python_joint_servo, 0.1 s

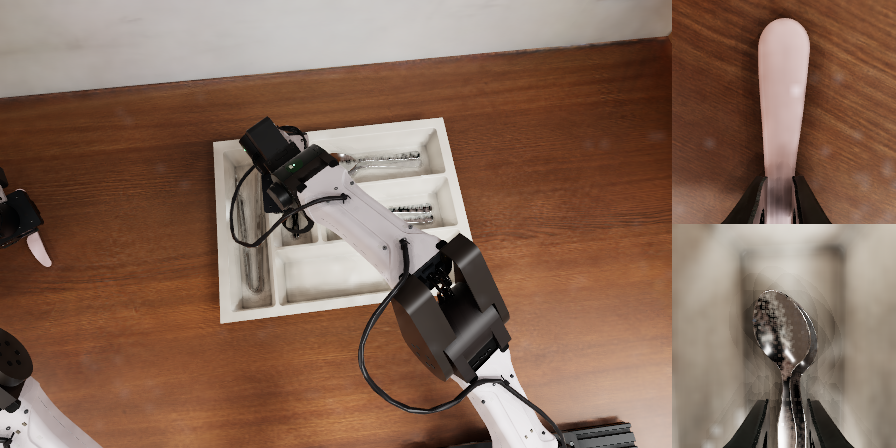R joints 34 141 118 -46 6 33, 473 47 30, 33 10 -94, 1 -99 -10, 19. L joints 30 139 111 -40 1 5, 478 527 14, 32 16 -93, 43 -90 -1, 13. Camera 162 9 756, 32 -5 -95, -11 -99 1
right.servo_j([0.595, 2.467, 2.052, -0.810, 0.105, 0.575])
right.gripper.move(0.019)
left.servo_j([0.519, 2.427, 1.937, -0.693, 0.024, 0.090])
left.gripper.move(0.013)

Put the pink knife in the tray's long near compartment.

right.servo_j([0.596, 2.464, 2.055, -0.811, 0.106, 0.575])
right.gripper.move(0.025)
left.servo_j([0.517, 2.443, 1.982, -0.734, 0.035, 0.094])
left.gripper.move(0.000)
